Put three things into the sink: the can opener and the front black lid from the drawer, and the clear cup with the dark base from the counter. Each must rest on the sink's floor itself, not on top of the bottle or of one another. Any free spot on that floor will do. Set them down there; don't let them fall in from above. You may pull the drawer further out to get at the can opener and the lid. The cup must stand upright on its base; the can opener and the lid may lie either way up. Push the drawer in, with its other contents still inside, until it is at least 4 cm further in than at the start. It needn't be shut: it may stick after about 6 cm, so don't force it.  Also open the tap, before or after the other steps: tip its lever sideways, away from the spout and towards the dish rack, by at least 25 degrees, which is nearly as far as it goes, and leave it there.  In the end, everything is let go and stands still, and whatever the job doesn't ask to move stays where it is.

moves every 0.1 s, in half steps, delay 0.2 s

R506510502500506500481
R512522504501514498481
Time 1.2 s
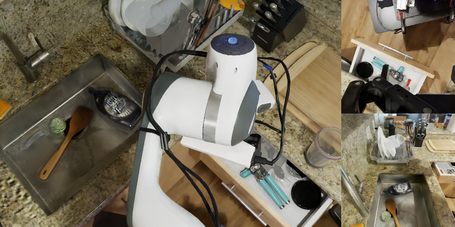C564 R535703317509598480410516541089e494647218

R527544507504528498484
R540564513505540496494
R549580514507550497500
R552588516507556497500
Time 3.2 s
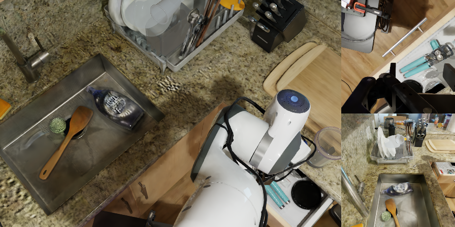C564 R567755325499599489506511599071e502640246

R551590518508560498500
R551590518508560498500
R551590518508558498500
R551590518508558498500
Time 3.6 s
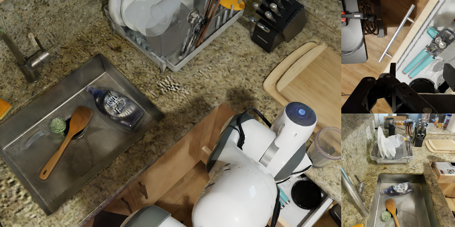C564 R575769327499600494537506593071e509640256

R546590517508558498500
R546590517507560497500
R540594516507552497500
R537598516507544497500
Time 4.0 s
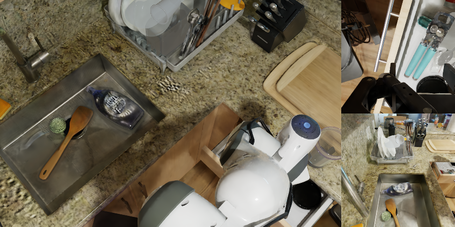C564 R580780328499600497558503582071e517642264

R531582514504534498500
R526584511503522499500
R522588510503514499500
R520588509503510499500
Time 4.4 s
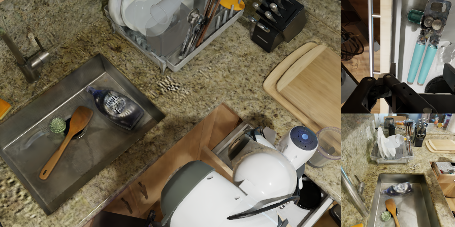C564 R584793329500600499571501571071e525645273

R512582504502506501500
R506574502
R499550497
R492530494
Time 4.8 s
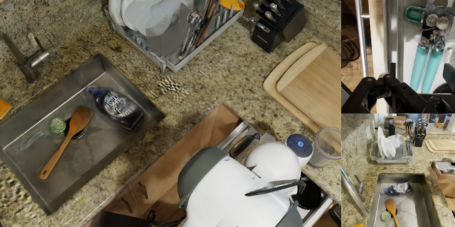C564 R584805328500600499573501568071e531649280

R480514484
R469506471
R452504457
R438502442
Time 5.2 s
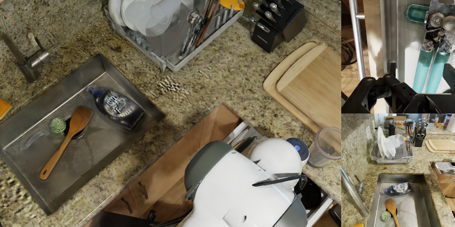C564 R584808328501600499574500568071e533651282

R429498437
R427496433
R441494447
R457492460
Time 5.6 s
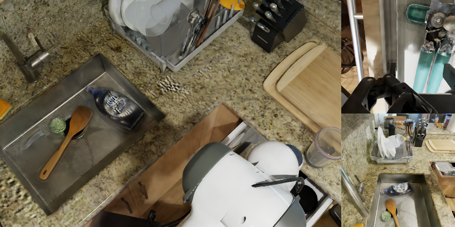C564 R578810323500600500574500568071e532650281

R471492475
R480490484
R497488498503504499500
R505486506503508499500
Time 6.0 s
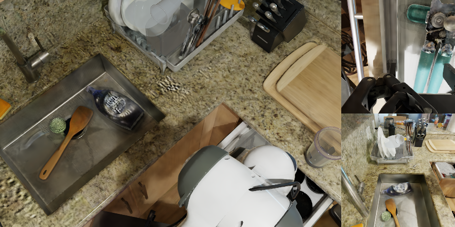C564 R575810320500600499574501568071e530649279

R513486514503512499500
R513488514500510500500
R515488517500512500500
R518490520500512500500
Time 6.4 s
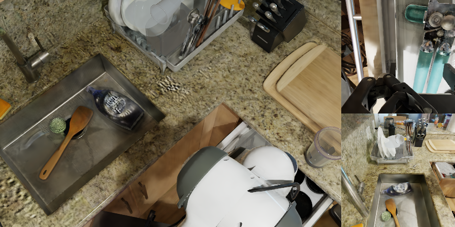C564 R575809320500600500575500566071e530649279

R518490520499512502500
R518492520499512502500
R518492520499512502500
R518494520499512502500
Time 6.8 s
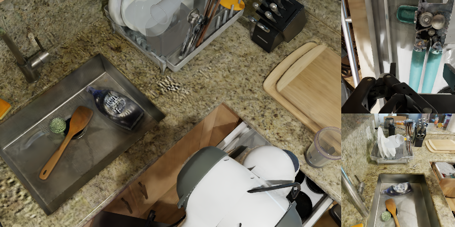C564 R577808322501600501577499563071e530649279

R513498516498510503500
R509500511498508503500
R506502509498508503500
R504502508496506502500
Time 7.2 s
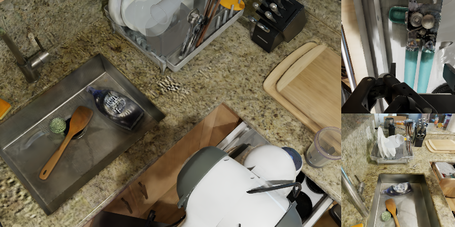C564 R579807323501600501579498561071e530649279

R504504508496506502500
R504502508496506502500
R505504506
R505504503
